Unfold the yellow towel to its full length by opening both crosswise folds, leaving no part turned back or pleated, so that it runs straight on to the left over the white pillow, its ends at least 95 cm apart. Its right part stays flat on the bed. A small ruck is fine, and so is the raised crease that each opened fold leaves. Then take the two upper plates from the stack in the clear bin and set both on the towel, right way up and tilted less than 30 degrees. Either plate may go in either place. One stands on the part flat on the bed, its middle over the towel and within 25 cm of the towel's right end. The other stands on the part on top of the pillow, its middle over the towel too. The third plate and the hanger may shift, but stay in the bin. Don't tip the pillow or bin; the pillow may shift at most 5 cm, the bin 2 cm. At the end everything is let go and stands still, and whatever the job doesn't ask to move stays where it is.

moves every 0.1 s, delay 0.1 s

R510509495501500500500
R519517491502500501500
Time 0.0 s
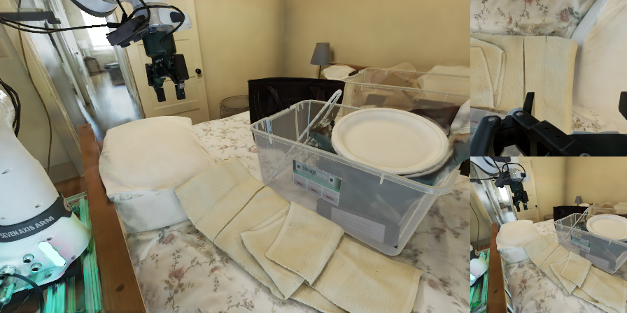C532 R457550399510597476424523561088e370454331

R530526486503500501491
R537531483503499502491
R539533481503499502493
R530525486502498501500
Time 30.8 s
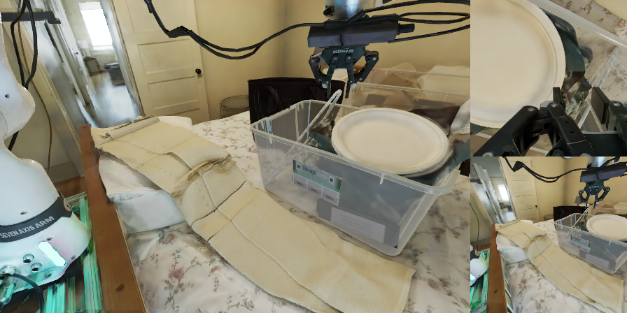C532 R562544388516596522408507537037e435467348

R510508501
R508506500
R505503501
hold
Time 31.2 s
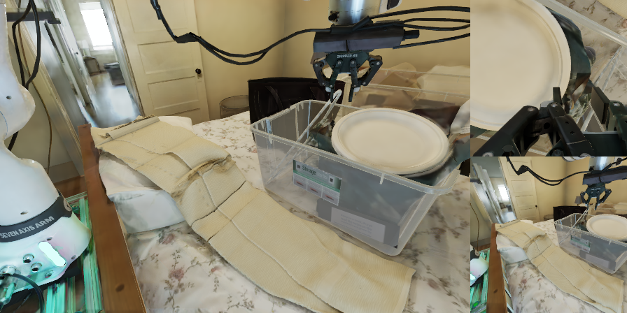C532 R565547388516596522407507537037e438469348

R499498501
R498497501
R497498500
R497499499
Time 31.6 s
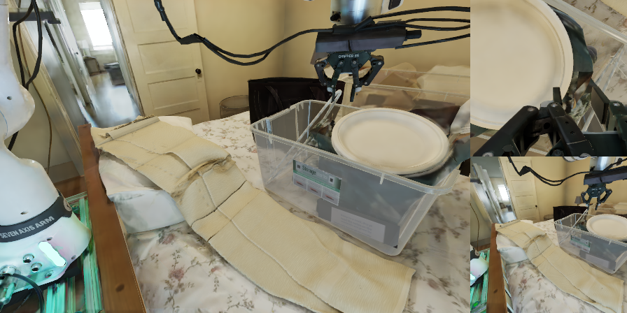C532 R565547389516596522407507537037e438470348

R497499499
R497499499
R497499499
R497499499
R497499499
R497500499
R497500499
R497501499
R498501499
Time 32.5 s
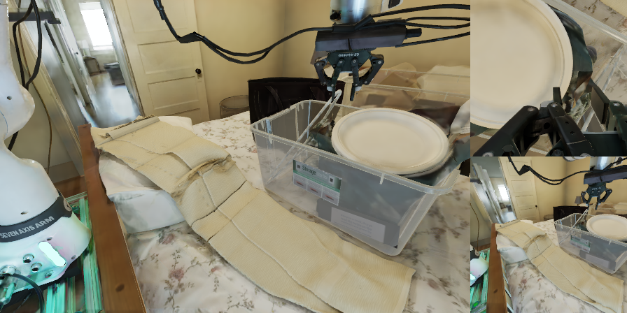C532 R565546389516596522407507537037e438469348

hold
hold
hold
hold
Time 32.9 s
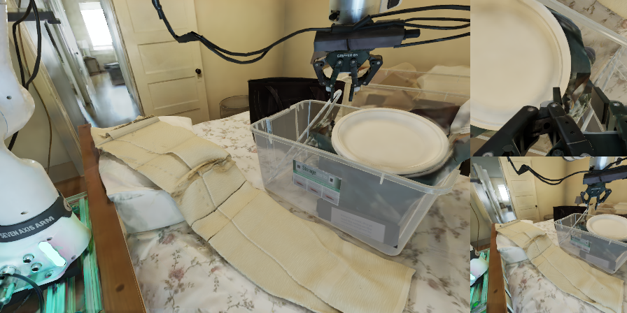C532 R564546388515596522407507537037e438469348

hold
R505514502502499503500
R508528504503498507500
R511542506504497509500
R516547508504496510500
R519545509504496509500
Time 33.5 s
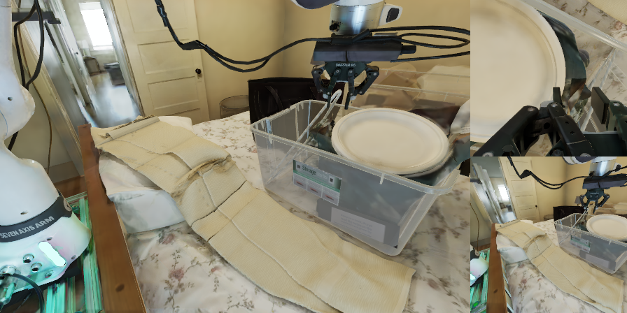C532 R563553389509597524407500536037e441472349

R519537510503496507500
R517524509503496505500
R515517508502497503500
R512513508502497501500
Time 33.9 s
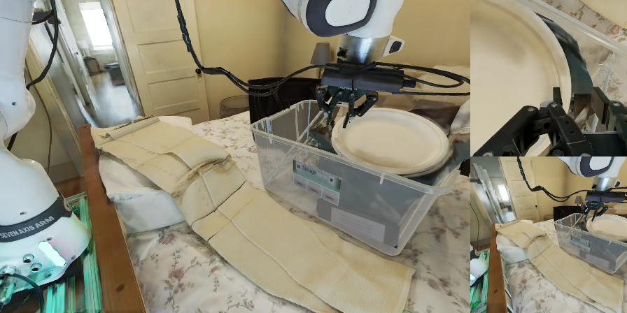C532 R565564390502597525406493535037e448479349

R511512508502498500500
R509512507
R510512507
R511513507
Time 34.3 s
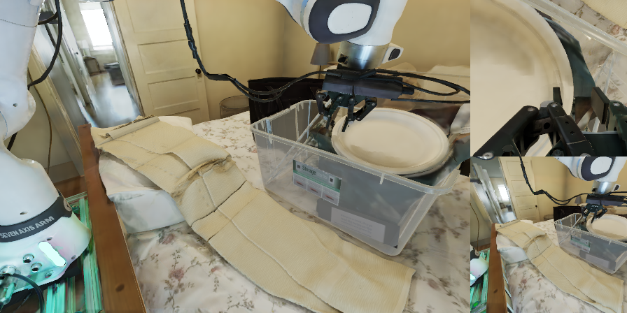C532 R566567391500597525406492534037e450481350

R511513507
R512514507
R512511506
R512508506
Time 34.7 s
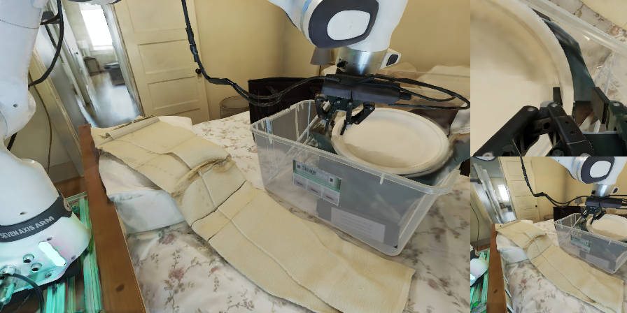C532 R565570392499597525406491534037e450482350

R512506505502499498500
R512504505502499498500
R512504505502499498500
R512504505502499498500
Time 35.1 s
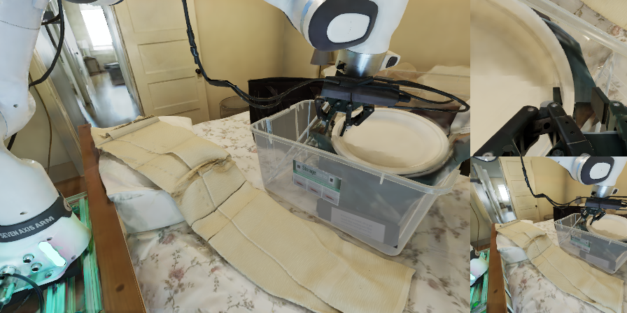C532 R565571392499597525406491534037e451482350

R511504504
R508503502
R506502501
R503500500
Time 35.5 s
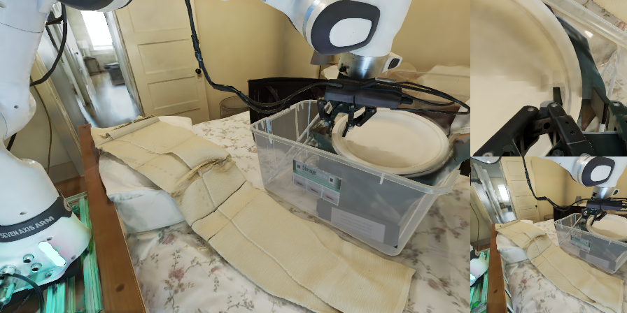C532 R568572393501596527406491533037e452484350

hold
R499498501
R498499501
R497500500
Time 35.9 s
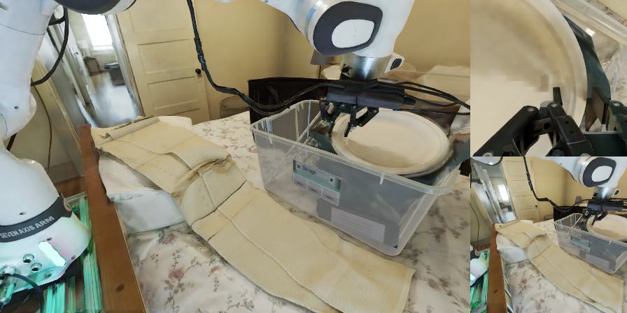C532 R569572393501596527406492533037e453485350

R497500499
R497500499
R497500499
R497500499
R497500499
R497500499
R497500499
R497500499
R497500499
R497500499
R498499499
R498499499
R498498499
R498498499
R499498499
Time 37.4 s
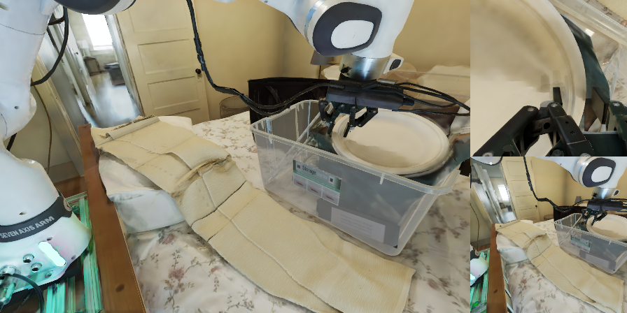C532 R569572393501596527406492533037e453485350

R499498499
R499499499500500500463
R499500499500500500463
R500500499500500500466
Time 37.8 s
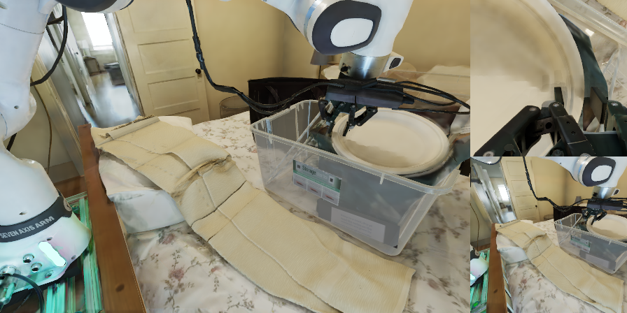C532 R568571393501596527406492533030e452484350

R500500499500500500475
R501501499500500500481
R500502499500500501482
R500503499500500501483
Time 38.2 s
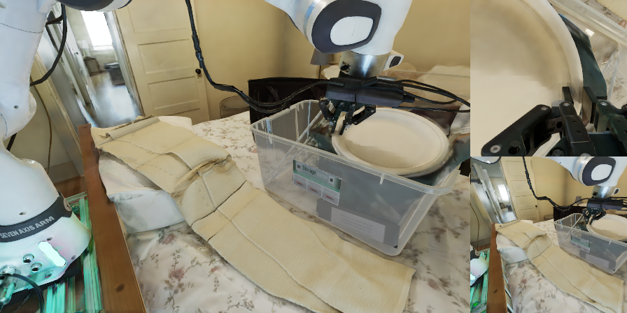C532 R568571393501596527406492532017e452484350

R500503499
R500503499
R500503499
R500503499
R500503499
R500503499
R500503499
R501503499
R501503499
R501503499
R501503499
R501502499
R502495500498502496490
R502487500496503491490
R503470500494504487490
R503453500493505484490
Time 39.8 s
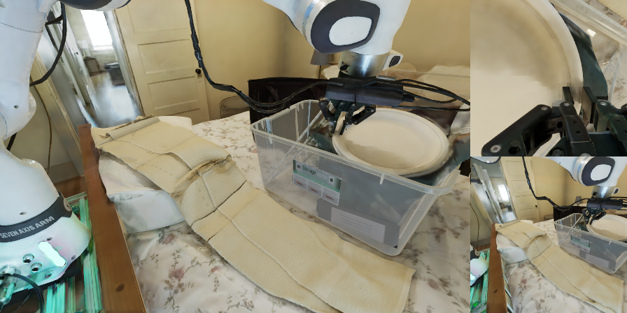C532 R569570393503596526406494533016e451483350

R491445485492505487485
R481443471493503491486
R475458460493503494486
R471474455494502496487
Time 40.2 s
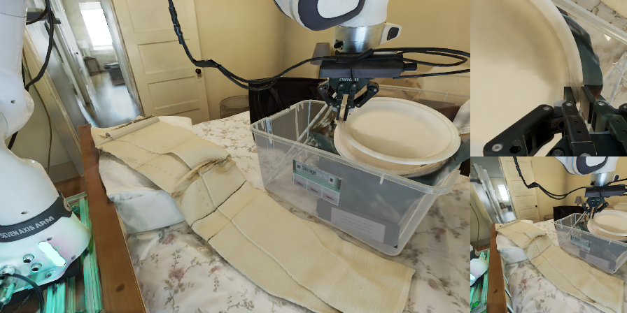C532 R567558389512597520407504536013e444475350

R469487456493501497490
R475493468495500497490
R477494470495499497490
R478493470495498496490
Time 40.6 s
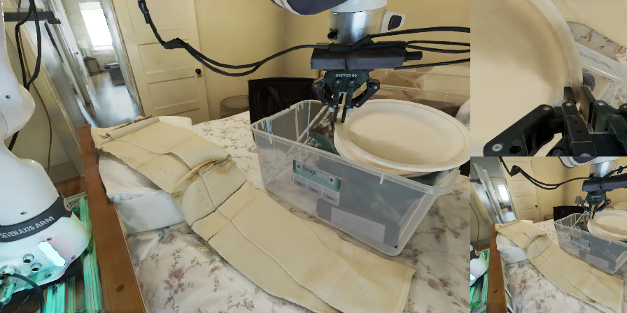C532 R560555375511598515408504539013e436467346

R477492465494498495490
R482491472495497495490
R482490471494497494490
R481490469494497494490
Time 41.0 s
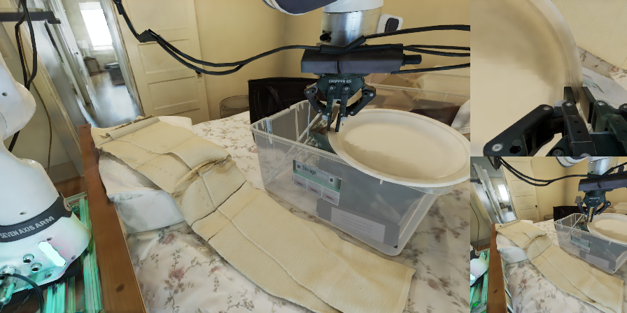C532 R553556365509599511408504539013e430464344

R479491465494498494490
R484490472495498494490
R484490471495497494490
R483490470494497495490
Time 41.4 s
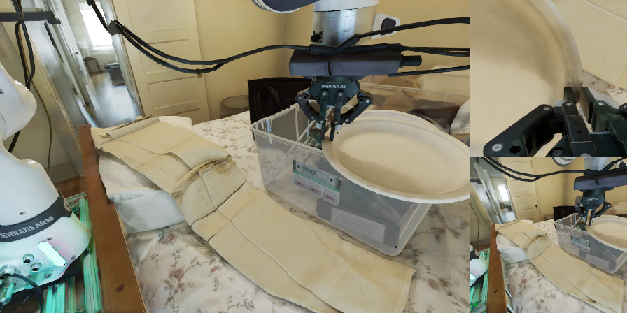C532 R546556354508599507408505539013e425460341

R481491465493497495490
R486491472494497494490
R485493472494497494490
R484496470494497494490
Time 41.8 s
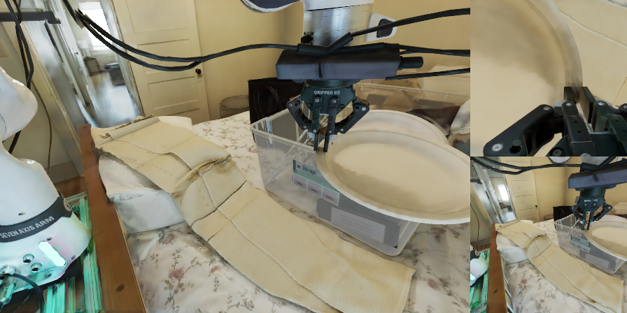C532 R540556344507600503408505539013e419458339

R482498466493497495490
R488497473494497494490
R491506477494496494490
R494516481495496494490
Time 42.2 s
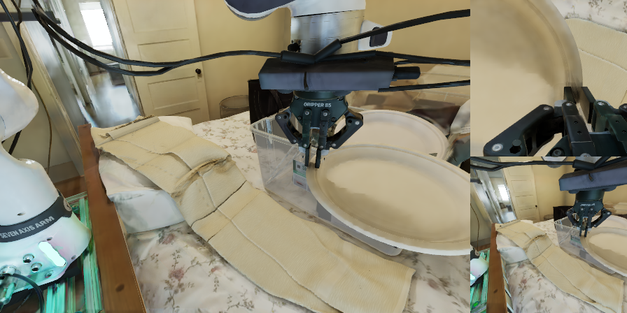C532 R533558334506600498408506540013e415456338

R494525480495496494490
R498519485495496494490
R504523492496496494490
R510527499497496494490
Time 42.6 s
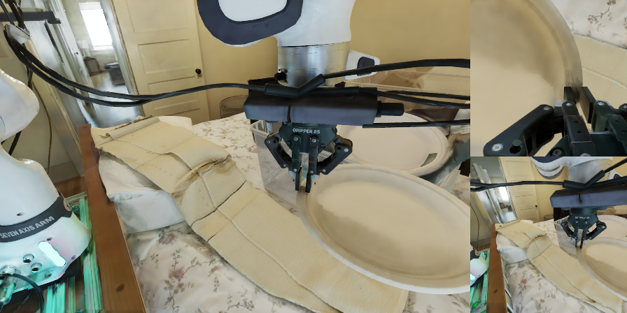C532 R529567327505600495408507540013e415456337

R514535503498496494490
R516529503498496494490
R518532505498496494490
R520533507498496494490
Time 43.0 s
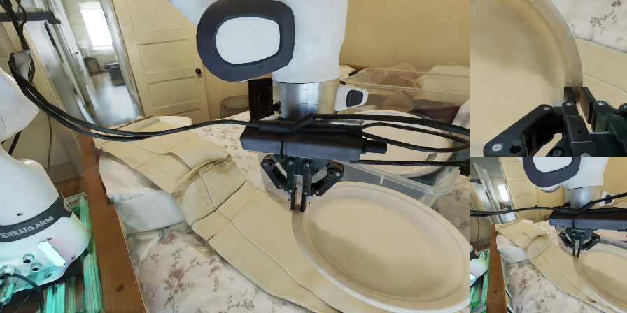C532 R528578327506600495408507539013e419458337

R521537509498497494490
R520530509499497494490
R521532512499497494490
R521533514499497494490
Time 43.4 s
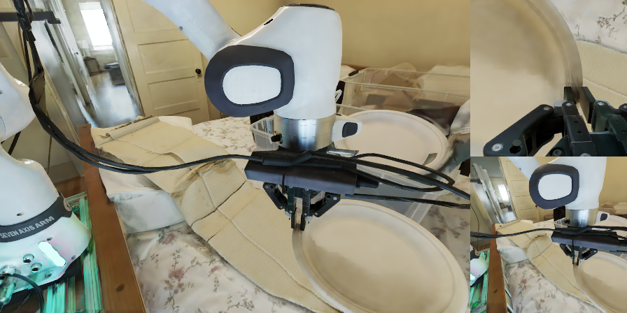C532 R529589327506600494408508538013e426461338

R522537516500497494490
R521529516500498494490
R522532516500498494490
R524533517500499494490
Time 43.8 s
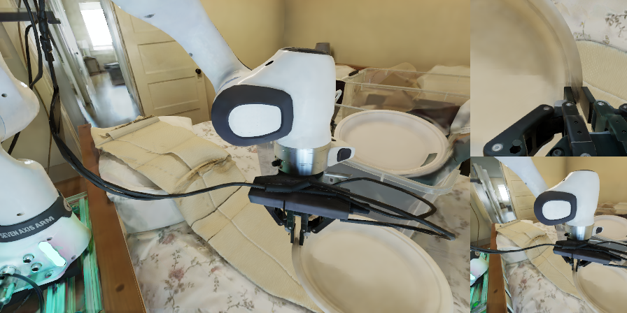C532 R530601328506600493407508537013e433465339

R525533517501499494490
R525528517501499494490
R525524516501499494490
R525520516501500494490
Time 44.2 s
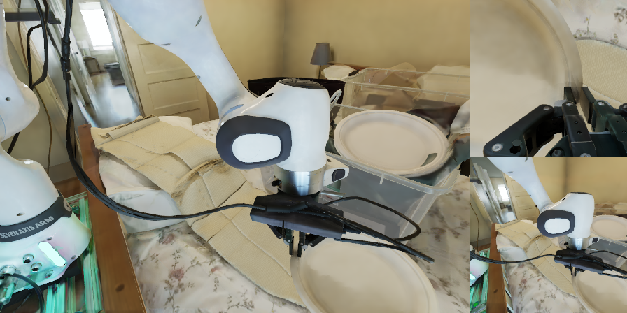C532 R531612329506600492407508536013e440470339

R525515515501500494490
R524512515501500494490
R523507515501499494490
R522505515501499494490
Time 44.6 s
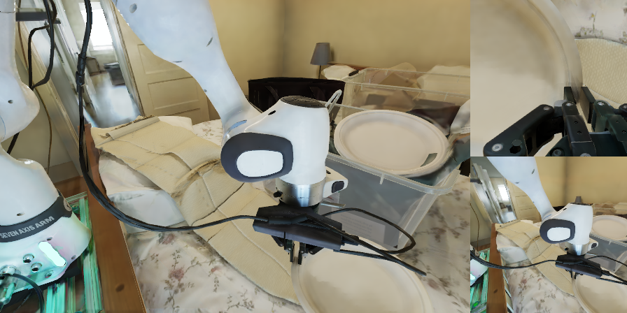C532 R532619329505600492407508537013e444474340

R521504515501499494490
R520504515501499494490
R520505514502499494490
R520505514502500494490
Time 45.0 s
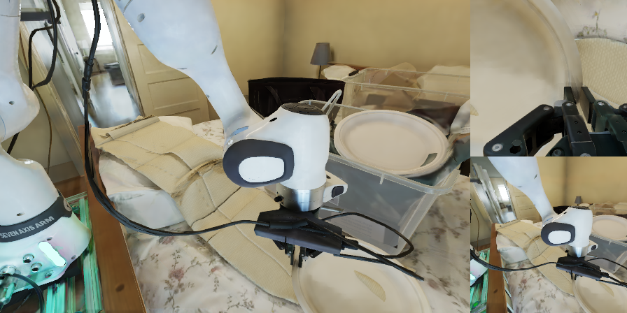C532 R532621330505600492407508536013e446475340

R520503514502500494490
R519501514502499494490
R519499514501499494490
R519499514501499494490
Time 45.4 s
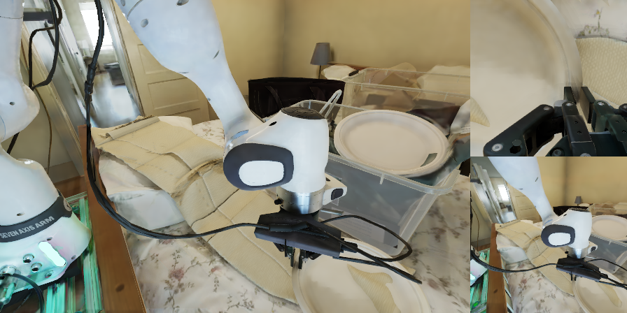C532 R532623330506600492407508537013e447476340

R518499514501499494490
R518499514501499494524
R515499512501499495524
R510498507501500497524
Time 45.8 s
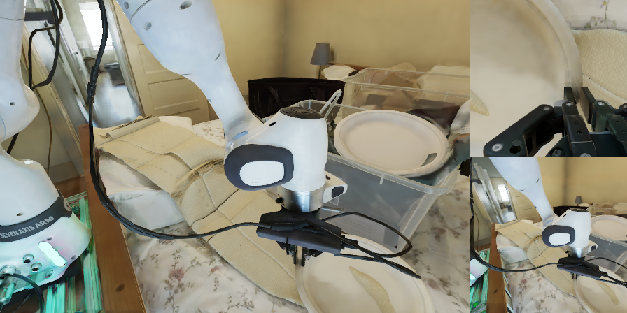C532 R535623332509599493407511536017e447477341

R505498502500500499515
R502497499500500500506
R500498498
R498499498
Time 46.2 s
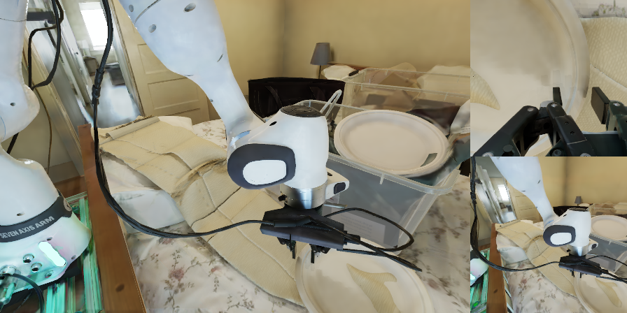C532 R537623334511599493408513536037e448478341

R498499498
R498499499
R498499500
R498499501
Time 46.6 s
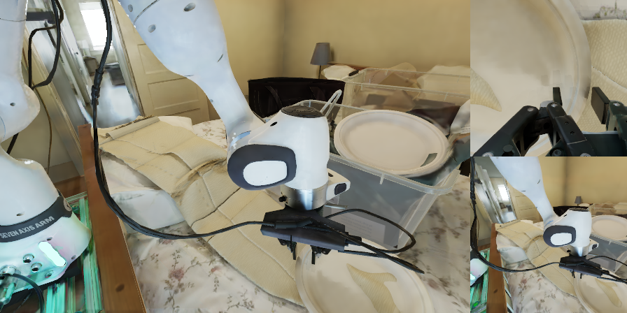C532 R538623333511599493408513536037e448478340

R498499501
R498499500
R498499500
R498499500
R498499500
R498499500
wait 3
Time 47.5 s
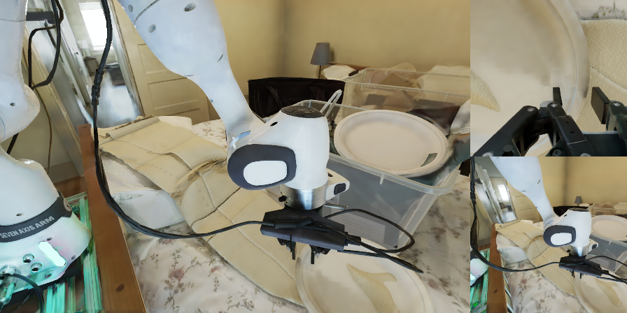C532 R537623333510599493408512536037e448477340

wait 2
R498484501
R496469502
R498448506
R499432511
R500423516
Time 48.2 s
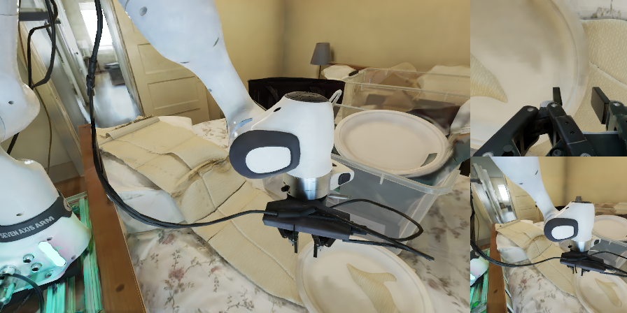C532 R538614334510599493408512536037e444474340

R501420519
R502421520
R505424520
R508427520
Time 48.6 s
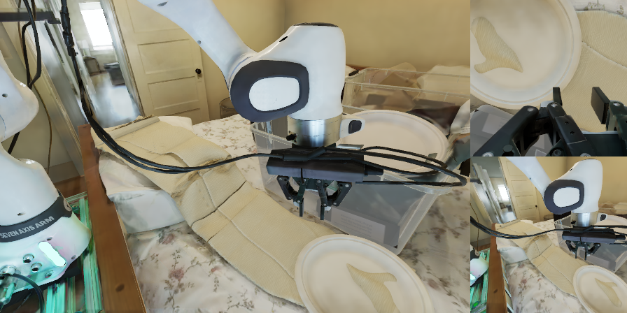C532 R539590338510599493408512536037e432464340

R511429521
R514432526
R517434530
R523440539503500499500
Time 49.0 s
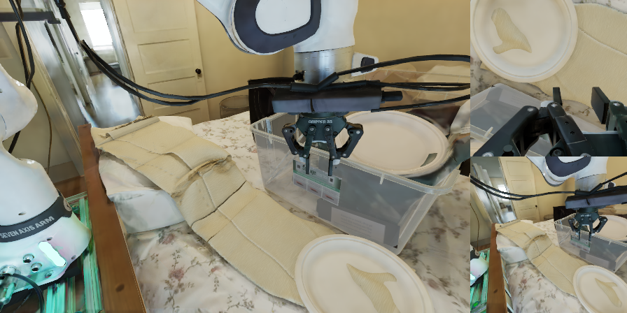C532 R541566344510599493408512536037e423460341

R527445546507499498500
R529462549510499498500
R529477550512499498500
R530489550512499498500
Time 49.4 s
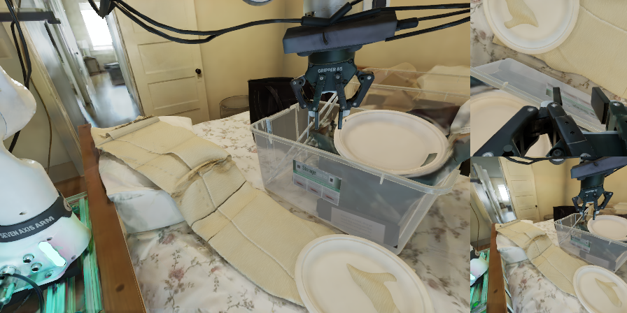C532 R546549354513599496408513536037e421459342

R526499538510499499500
R528504540510498499500
R528506540510498499500
R528506542510498499500
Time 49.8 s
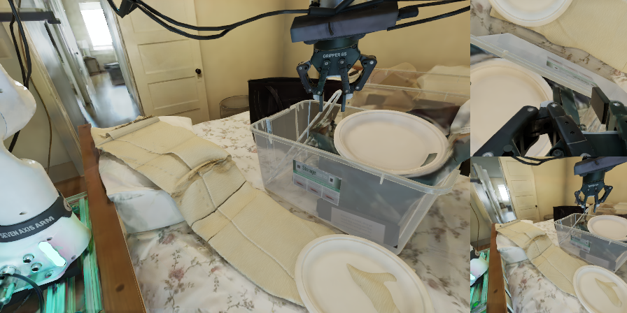C532 R551544366515599506408511537037e424460343

R527506539509498499500
R523506531508498499500
R522506527507498499500
R520505524506498499500
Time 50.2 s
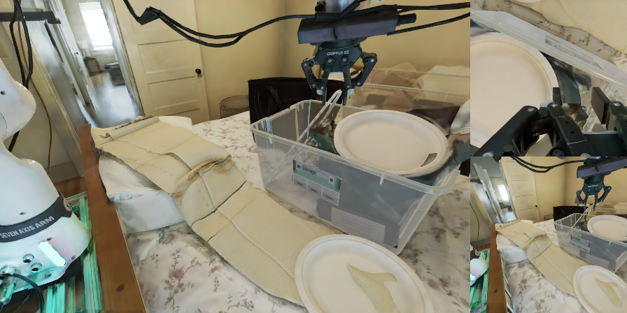C532 R555544375515598512408510537037e428462345

R519505522506498498500
R517506521506498499500
R516506520506498499500
R516506519505498499500
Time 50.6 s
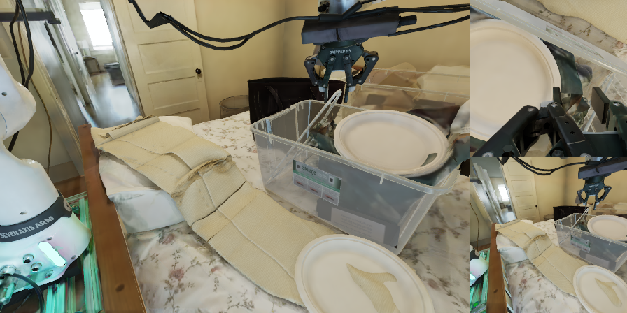C532 R557544379516598515408509537037e430464345

R516506518505498498500
R516506518505498498500
R514507516505498499500
R514507514504499499500
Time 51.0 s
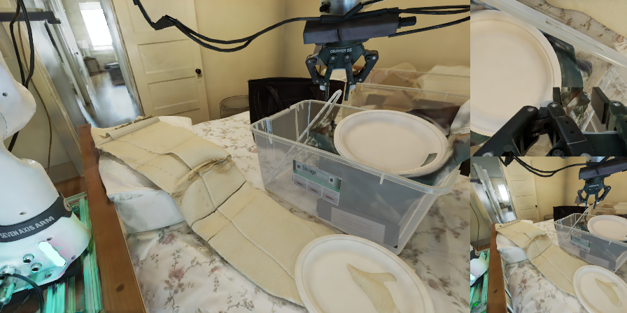C532 R559544382516597517408509537037e431464346

R513507512504499499500
R512507511504499499500
R511507510504499499500
R511507510503499499500
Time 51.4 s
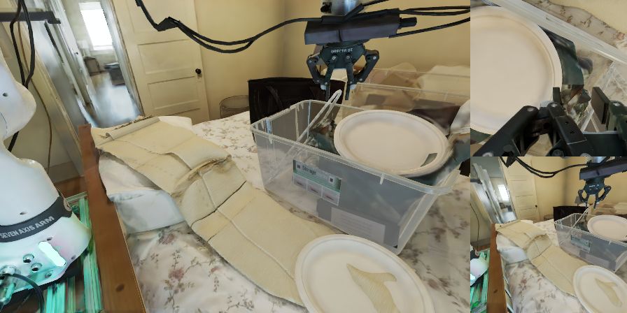C532 R559544383516597518408508538037e432465346

R510507508502498498500
R509505505501498498500
R506503502
R503500500
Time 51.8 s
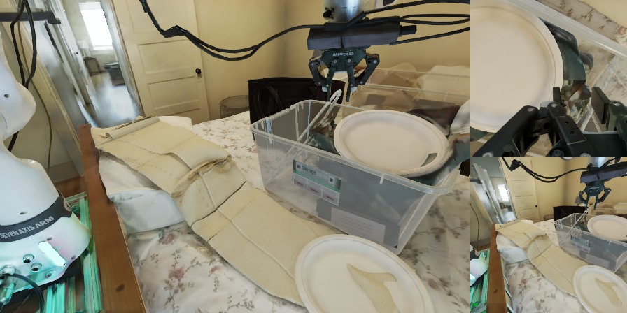C532 R561546385516597520407508537037e434466347

R501498499
R500498498
R499498498
R498499498
